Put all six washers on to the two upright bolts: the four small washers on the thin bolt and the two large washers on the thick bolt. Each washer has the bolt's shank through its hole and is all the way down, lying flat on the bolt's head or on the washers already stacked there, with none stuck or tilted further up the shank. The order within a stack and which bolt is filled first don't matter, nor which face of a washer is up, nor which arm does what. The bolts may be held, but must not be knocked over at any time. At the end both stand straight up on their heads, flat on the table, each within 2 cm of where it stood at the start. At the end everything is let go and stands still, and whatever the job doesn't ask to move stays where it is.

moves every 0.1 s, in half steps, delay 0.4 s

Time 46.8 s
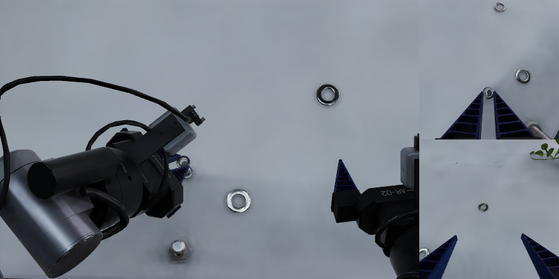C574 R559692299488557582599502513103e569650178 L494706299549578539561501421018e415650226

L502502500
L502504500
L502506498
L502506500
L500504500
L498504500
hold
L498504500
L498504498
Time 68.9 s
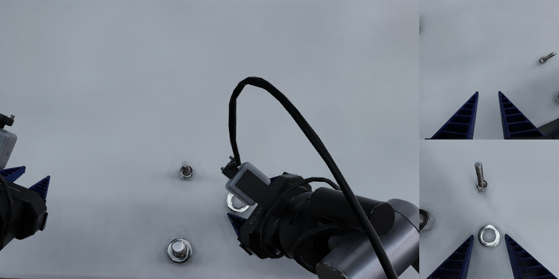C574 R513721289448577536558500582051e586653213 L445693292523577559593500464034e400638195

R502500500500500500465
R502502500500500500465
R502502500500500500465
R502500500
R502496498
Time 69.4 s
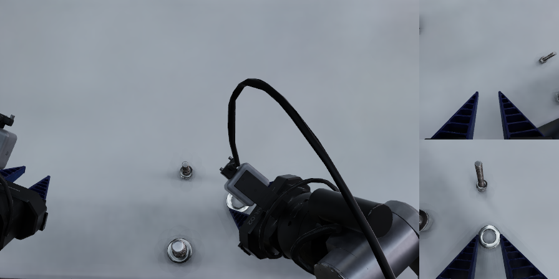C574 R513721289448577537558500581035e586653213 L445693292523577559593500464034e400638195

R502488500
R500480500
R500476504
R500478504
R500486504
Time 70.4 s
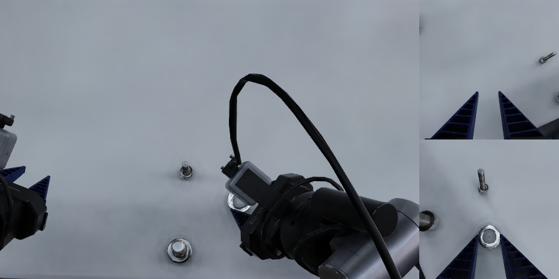C574 R513717289448577536558500582035e587653213 L445693292523577559593500464034e400638195

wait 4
R489482493500496500490
R481462484500492500490
R459448469500480500490
R446448456500472500490
R444456457502472500490
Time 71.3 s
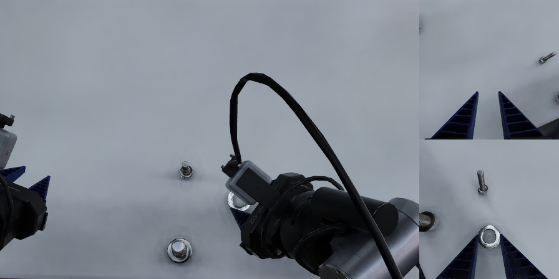C574 R513717289448577536558500582035e587653213 L445693292523577559593500464034e400638195

R452466460502474500490
R457474463500478502490
R461478469500482502490
R468486475500486500490
R472488478500490500490
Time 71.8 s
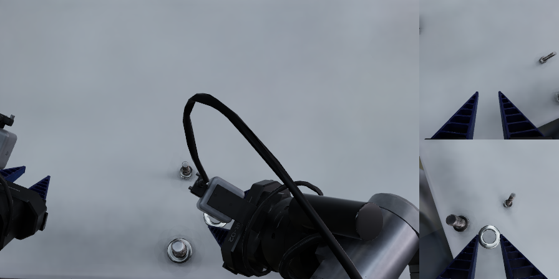C574 R503706280443578526542500591035e587653217 L445693292523577559593500464034e400638195

R476492480500494500490
R481494484
R483498485
R485500487
R487502487
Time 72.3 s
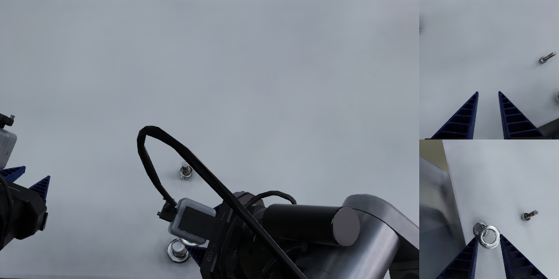C574 R496702274440578519531500595035e585653220 L445693292523577559593500464034e400638195

R489504489
R491508491
R493510493
R496512496
R496512496
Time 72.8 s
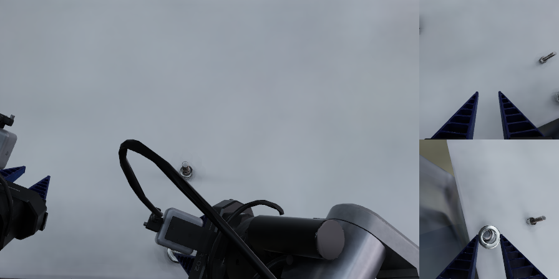C574 R492701271440578519530500595035e583654220 L445693292523577559593500464034e400638195

R498508498
R498504496
hold
hold
hold
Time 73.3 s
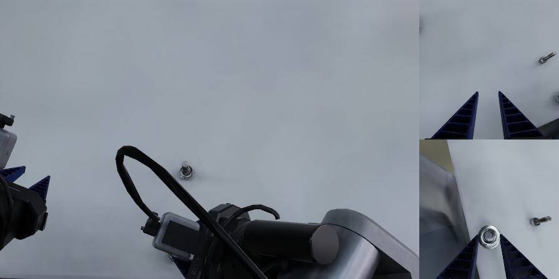C574 R491703270440578519530500595035e582654219 L445693292523577559593500464034e400638195

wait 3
R498504500
R498506502
R500506502
hold
R500502500
R500502500
R500504500
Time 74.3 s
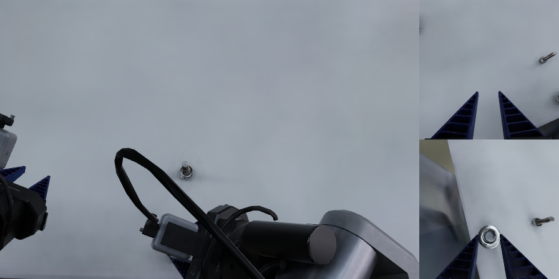C574 R491704270440578519530500595035e582654218 L445693292523577559593500464034e400638195

hold
R500504498
hold
R500504500
R500504502
hold
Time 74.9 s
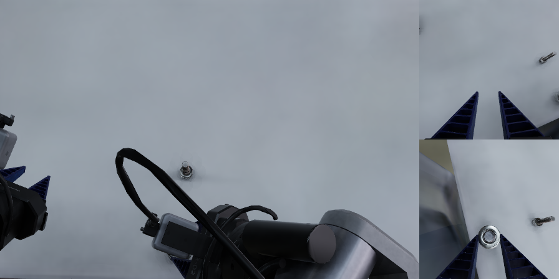C574 R491705270440578519530500595035e582654218 L445693292523577559593500464034e400638195

hold
hold
hold
R500512500
R500522500
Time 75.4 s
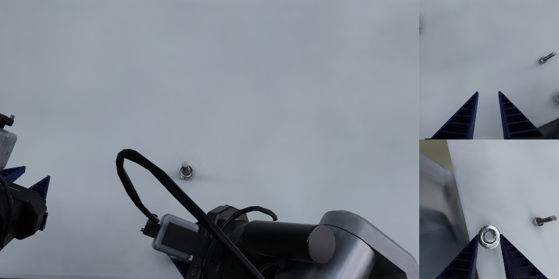C574 R491706270440578518530500595035e582654218 L445693292523577559593500464034e400638195

R502532498
R500536498
R500536498
R502534500
R502524500500498500517
R502516498500498500517
R502508500500500500515
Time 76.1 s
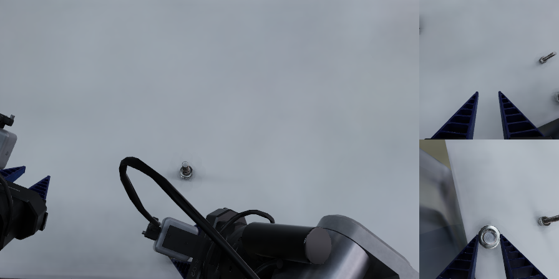C574 R491712270440578519530500596035e582655217 L445693292523577559593500464034e400638195

R502504500
R518490495
R531478491
R553458488
R567442482
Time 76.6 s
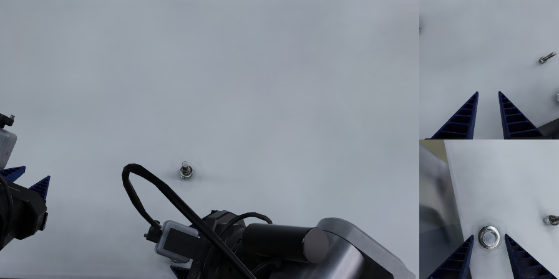C574 R491716270439577518529500596051e582655216 L445693292523577559593500464034e400638195

R569438482
R563440483
R549458488
R538472493
R518486497
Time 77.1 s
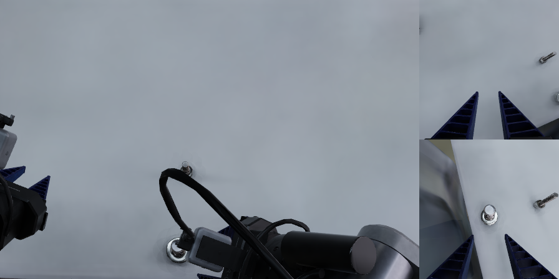C574 R502708267439578518529500596051e591650213 L445693292523577559593500464034e400638195

R506494499
hold
hold
hold
hold
